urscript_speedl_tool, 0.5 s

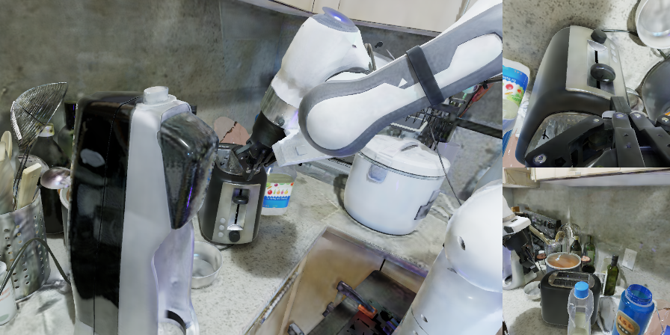R 42 291 606, -22 91 34, -82 2 -58, 0. Camera 514, 7 41 91, 99 -16 0

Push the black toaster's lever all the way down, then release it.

speedl(in_tool([0.001, 0.003, 0.002, 0.00, -0.01, 0.01]), a=5)
rq_move(255)
